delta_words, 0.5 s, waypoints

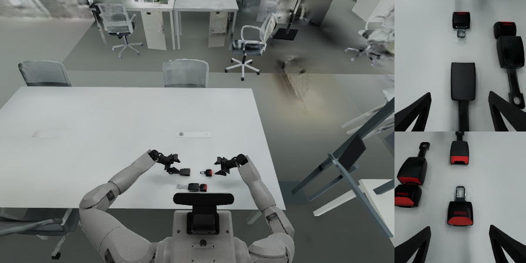R 149 1222 624, -76 65 4, 3 -2 100, 71. L -119 1219 639, 76 65 -3, -5 1 -100, 71. Camera 1311, 1 79 62, 100 -1 0

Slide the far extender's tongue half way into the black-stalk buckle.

R right 0 tipaway 0 open 1 L right 1 down 2 near 2 tipnear 1 open 1
